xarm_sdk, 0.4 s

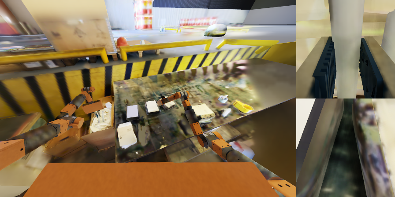R 670 -130 93, 55 27 -79, 43 -90 0, 88. L 572 519 11, -21 -12 -97, 40 -92 2, 15. Base. Camera 59 -1 703, 74 1 -67, 0 -100 -2
right.set_servo_cartesian([669.5, -129.9, 93.0, -179.7, -37.4, 25.5])
right.set_gripper_position(850)
left.set_servo_cartesian([572.1, 518.7, 10.7, 178.7, 13.8, 23.4])
left.set_gripper_position(147)
base.move(0.0, 0.0, 0.0)

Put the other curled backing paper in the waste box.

right.set_servo_cartesian([669.4, -129.9, 92.9, -179.6, -37.3, 25.4])
right.set_gripper_position(848)
left.set_servo_cartesian([571.8, 518.6, 5.6, 178.7, 13.8, 23.4])
left.set_gripper_position(105)
base.move(-0.1, 0.0, 0.0)
